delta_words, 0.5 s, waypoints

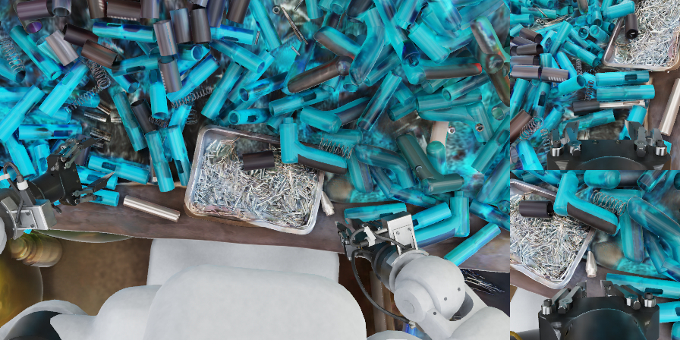R 164 1198 95, -30 87 39, 93 17 33, 20. L -270 1138 208, 49 71 51, 20 48 -85, 67. Camera 1260, 0 99 16, 100 0 0

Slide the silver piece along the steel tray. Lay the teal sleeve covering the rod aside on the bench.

R up 1 away 1 tipaway 0 close 2 L right 22 down 9 near 2 tipaway 4 cw 18 tipleft 12 close 9
